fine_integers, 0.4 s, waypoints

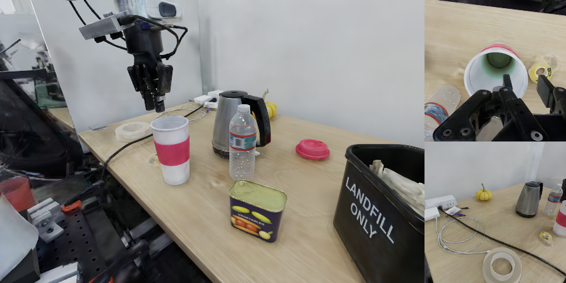R 347 34 195, -3 -7 -100, -13 99 -6, 37. Camera 133 -412 336, 59 68 -45, 74 -67 -3
34653,3401,19539,2045,-30960,979,3737

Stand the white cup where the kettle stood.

35556,4461,20421,1852,-31376,1175,3785
